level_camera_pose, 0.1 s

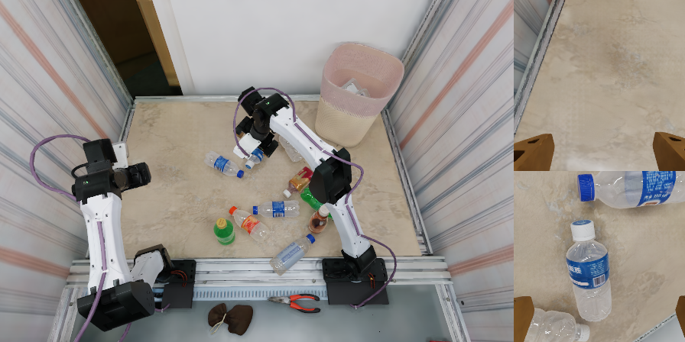R -20 800 562, -23 96 18, -80 -29 53, 92. L -379 725 394, -17 83 53, 95 0 30, 63. Camera 962, -1 87 49, 100 1 0
R495700391477596518420471553092 L405681349483583553595500530063

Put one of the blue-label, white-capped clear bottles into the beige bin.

R495708388482598511416479549093 L405681349483583553595500530064
